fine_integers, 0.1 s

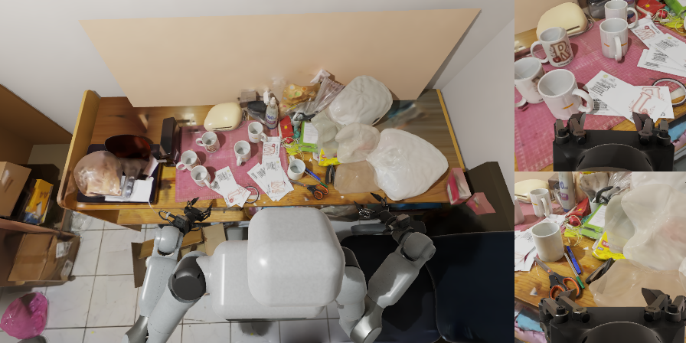R 300 -448 176, 74 32 -59, 41 -91 2, 89. L 306 270 155, 69 -29 -67, -45 -89 -8, 69. Camera 14 16 1320, 35 1 -94, -2 -100 -2
30040,-44812,17558,-25874,-5668,-13286,8940,30575,27049,15527,26743,-6890,12216,6943

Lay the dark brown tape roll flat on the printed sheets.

30040,-44812,17558,-25874,-5668,-13286,8940,30870,23553,14354,26437,-8171,11322,5861
